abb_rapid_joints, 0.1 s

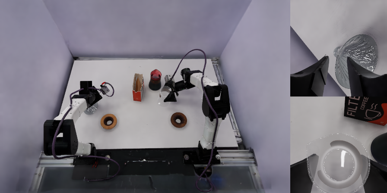R joints 8 117 84 -52 -64 -84, 364 -113 91, -10 89 -43, 99 11 -1, 73. L joints 1 81 46 -20 -6 55, 338 360 84, 59 12 -80, -62 -57 -54, 33. Camera -164 13 953, 51 -1 -86, -1 -100 0
T_ROB_R: MoveAbsJ [8.1,117.2,84.3,-52.5,-63.6,-83.8], vmax, fine, tool0;
T_ROB_R: g_MoveTo 72.7;
T_ROB_L: MoveAbsJ [0.8,80.9,46.3,-19.6,-6.2,55.3], vmax, fine, tool0;
T_ROB_L: g_MoveTo 32.8;

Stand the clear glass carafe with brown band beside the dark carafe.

T_ROB_R: MoveAbsJ [8.4,116.9,84.1,-51.4,-63.1,-82.4], vmax, fine, tool0;
T_ROB_R: g_MoveTo 31.2;
T_ROB_L: MoveAbsJ [1.3,81.8,46.5,-18.7,-6.1,54.7], vmax, fine, tool0;
T_ROB_L: g_MoveTo 33.4;
